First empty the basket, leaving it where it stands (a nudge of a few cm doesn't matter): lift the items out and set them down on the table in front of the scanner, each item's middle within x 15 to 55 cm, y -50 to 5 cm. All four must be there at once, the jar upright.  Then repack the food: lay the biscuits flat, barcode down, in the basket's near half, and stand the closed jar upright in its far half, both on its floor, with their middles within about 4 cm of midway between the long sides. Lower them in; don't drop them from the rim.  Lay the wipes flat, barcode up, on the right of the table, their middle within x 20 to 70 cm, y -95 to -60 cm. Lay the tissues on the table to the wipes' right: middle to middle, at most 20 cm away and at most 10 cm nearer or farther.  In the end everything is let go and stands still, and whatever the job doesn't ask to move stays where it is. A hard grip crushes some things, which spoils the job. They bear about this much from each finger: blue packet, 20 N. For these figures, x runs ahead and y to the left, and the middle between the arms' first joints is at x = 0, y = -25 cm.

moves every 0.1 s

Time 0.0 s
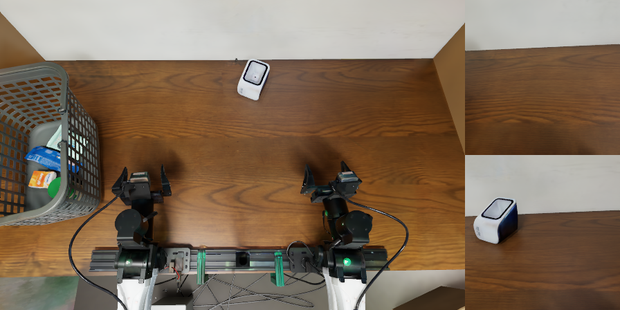C570 R561672307491508599600502509097 L435676305488513598599512510096

L511491500
L522483501499499499500
L507464502494492497500
L481440503493481495500
L460427505494476492500
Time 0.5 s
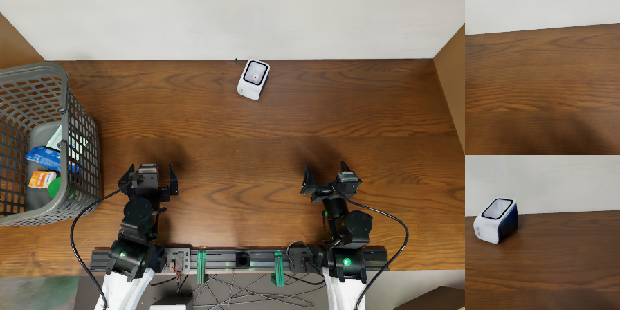C570 R561672307491508599600502509097 L439670306486528595599514510096

L456429505493478490500
L453435505492480489500
L459437506492485489500
L460442507493488489500
L460445507493489489500
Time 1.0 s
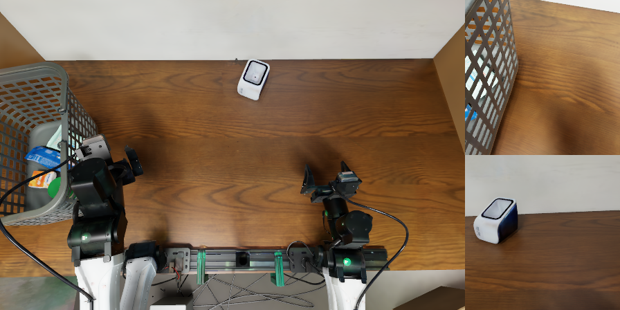C570 R561672307491508599600502509097 L417650306462551577591509540096

L462454506494492490500
L465460507496494491500
L468466506496496493500
L467468505496496494500
L465468503497496495500
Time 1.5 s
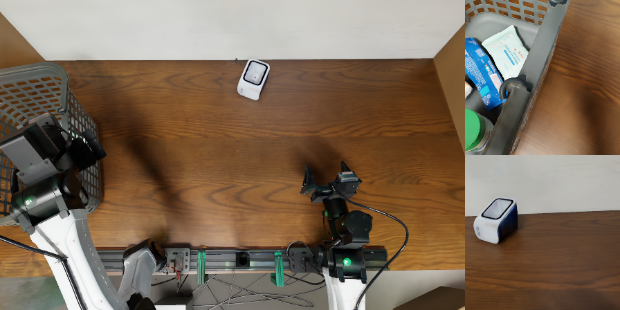C570 R561672307491508599600502509097 L400641307460569560585503553096

L463470503497495495500
L475475504499498498500
L473477504499498498500
L469477500498497497500
L463477501497495497500
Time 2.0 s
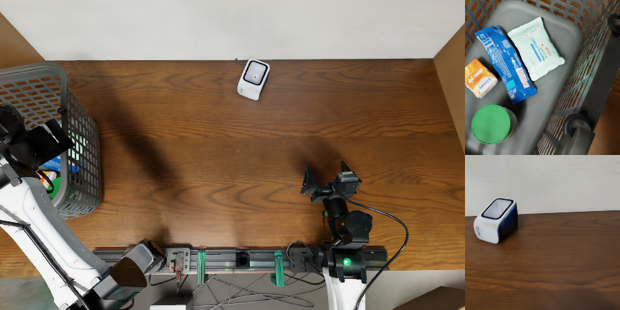C570 R561672307491508599600502509097 L386637306461578549579501561096

L471481502499497498500
L476482502500498499500
L479482501500499500500
L480483501500499501500
L482486501500499501500
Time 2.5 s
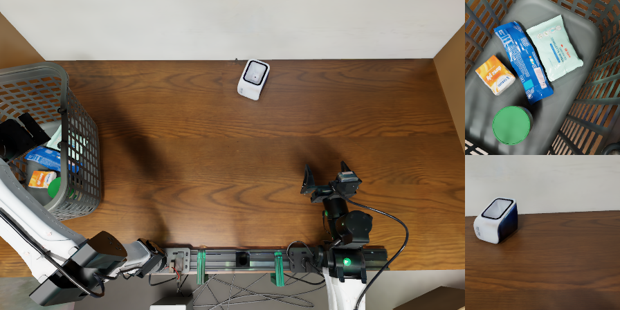C570 R561672307491508599600502509097 L377634305463582543576500565096

L485487501501499501500
L487487501501499501500
L489488501
L489488501502500501500
L489489500501500501500
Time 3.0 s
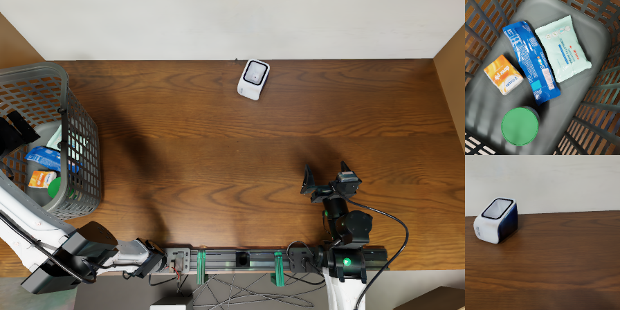C570 R561672307491508599600502509097 L372633305464584540574500567096

L490489501
L493490502
L495490501
L497490501
L497490501502500502500
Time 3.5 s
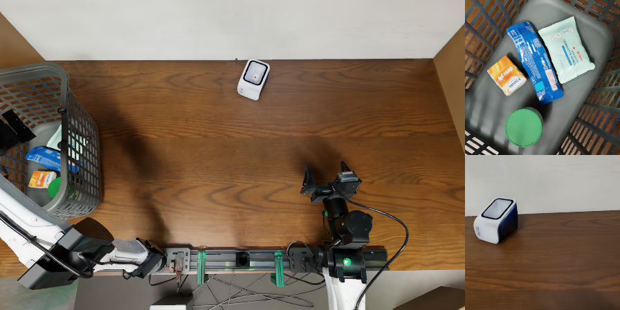C570 R561672307491508599600502509097 L371633305464585539574500567096

L497491501
L497491501
L498493501
L499496501
hold
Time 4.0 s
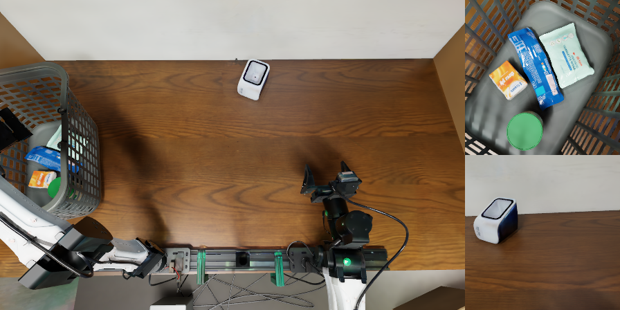C570 R561672307491508599600502509097 L370631305462583540574501568096

hold
hold
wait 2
L496512497498499498490
L493523494496498496490
L489537492494497493494
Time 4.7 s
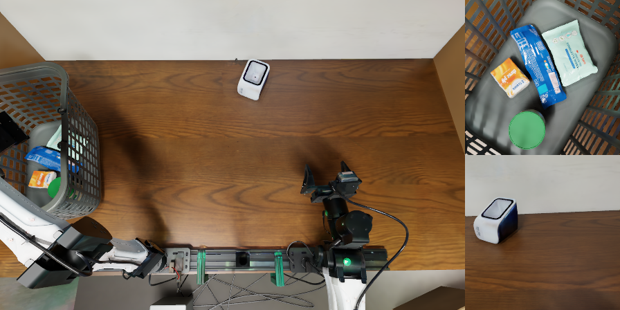C570 R561672307491508599600502509097 L369634304463585538573500569087

L487545491493497492500
L488542492493497493500
L489544492492497492500
L490545491491497491500
L490545490491497491500
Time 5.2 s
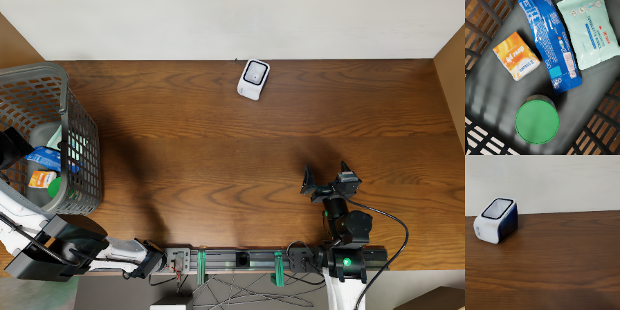C570 R561672307491508599600502509097 L364649300471591529569499572087

L495547488490496490500
L501548487489496489500
L504543487490496490500
L508544487489496490500
L511542486488495490500
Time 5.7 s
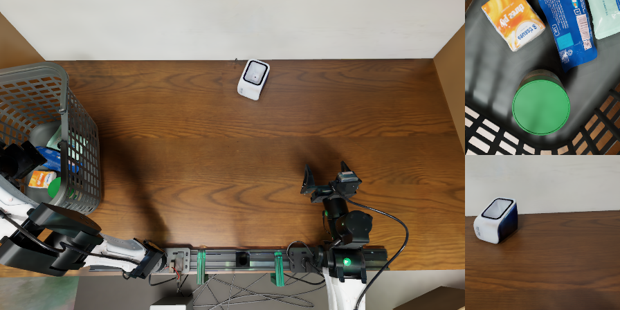C570 R561672307491508599600502509097 L365664297485597518567497574087

L511539487489495491500
L509529490491496493500
L507526493493497496500
L505525495494497497500
L505525495495497497500
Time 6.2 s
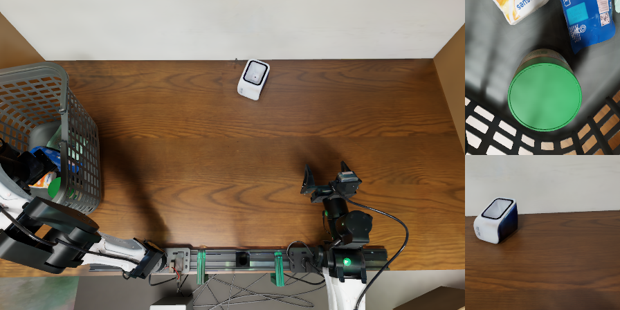C570 R561672307491508599600502509097 L367674294492599511565497576087

L504522496495498498500
L504521496496498498500
L504520496496498498500
L505519496496498498500
L505519496496498498500
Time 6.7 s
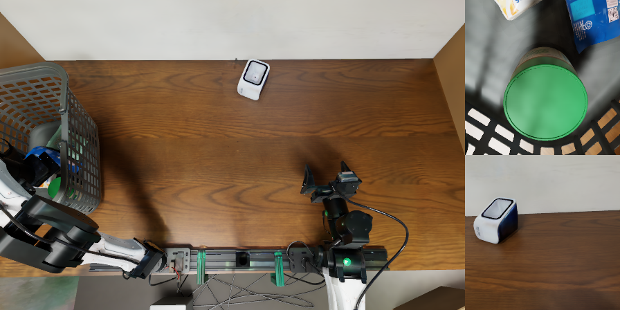C570 R561672307491508599600502509097 L368678294493599510564497576087

L505519496496498498500
L504516496496498499500
L504513496496498499500
L503510497496498499500
L503510497496499499500
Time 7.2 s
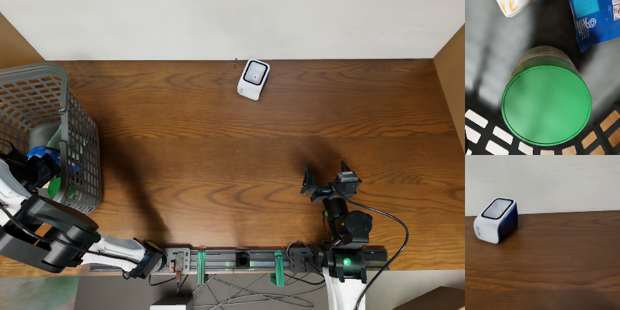C570 R561672307491508599600502509097 L368680294494599509564497577087

L503510497496499499500
L503509497497499500500
L504507498
L503504499
hold
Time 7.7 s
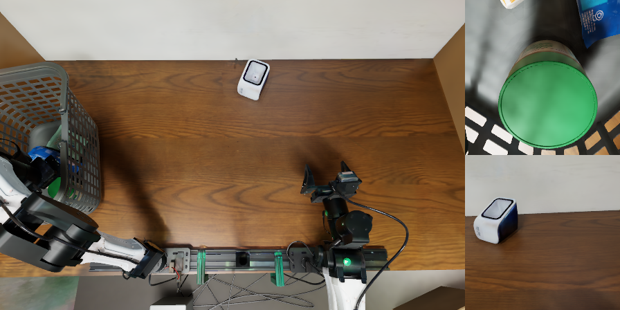C570 R561672307491508599600502509097 L369682293494600506563499577087

hold
hold
hold
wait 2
L500511501
L500522503
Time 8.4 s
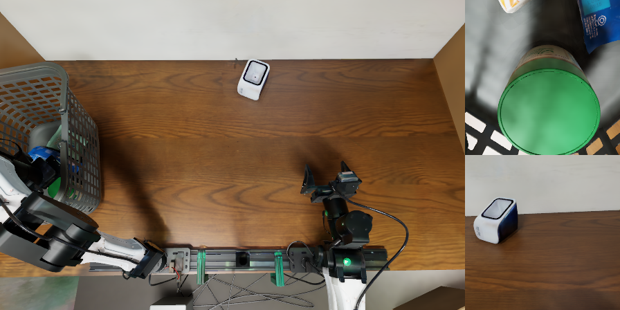C570 R561672307491508599600502509097 L368685293493600506563499578087

L501528502
L501526501
L501523500
L501519499
L501517500498500497500
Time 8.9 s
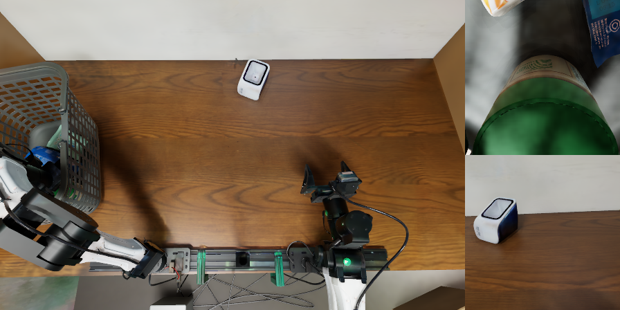C570 R561672307491508599600502509097 L368693294492599507563499577087

L500516500
L500515500
L500515499
L500513500
L500513499
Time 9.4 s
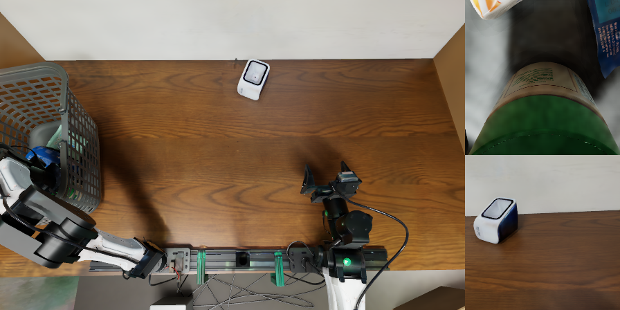C570 R561672307491508599600502509097 L368697294493600507563499577087

L500513499
L501510499
L501508499
L501506499499500499495
L500505499499500499495
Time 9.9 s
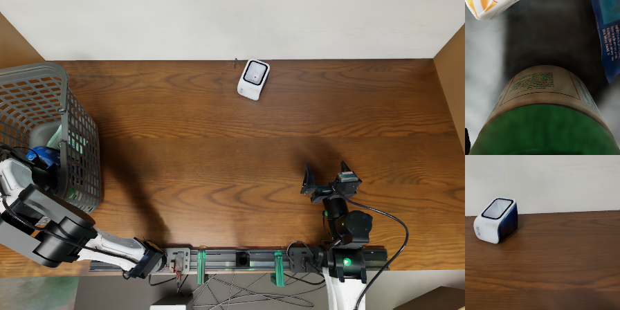C570 R561672307491508599600502509097 L368699294493600506563499577083

L501505499499500499490
L500504499499500499490
L500504499499500499490
L500503500500500499490
L500501500500500499490
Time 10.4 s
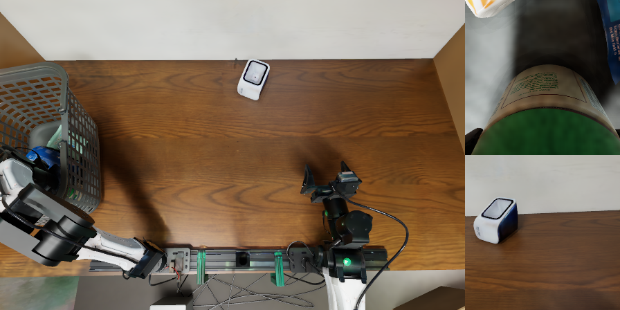C570 R561672307491508599600502509097 L368700294493600505563500577067

L500500500500500499490
L500500501500500500495
L500500501500500500495
L500500500500500499495
L500500501501500499505
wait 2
L495487504502500502500
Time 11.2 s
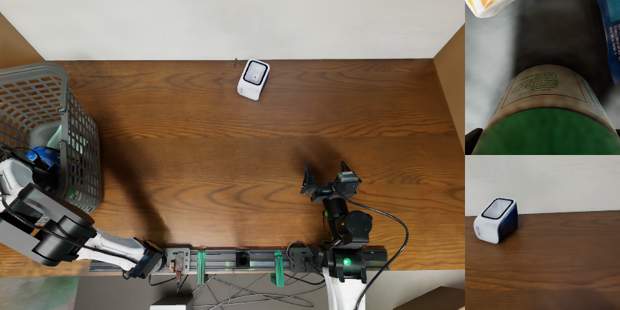C570 R561672307491508599600502509097 L368700294494600505563500577067

L489474508503500504500
L489451510504500505500
L489432510505500506500
L491422514508502509500
L494419518510504511500
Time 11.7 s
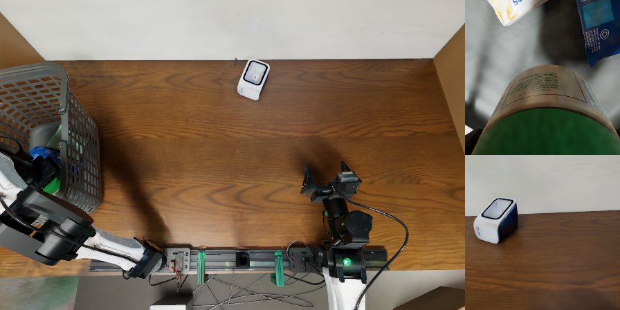C570 R561672307491508599600502509097 L366684296494600505564500577067

L499417523512506513500
L501414527514507515500
L505413527516508517500
L508413526517509518500
L515414524518510518500
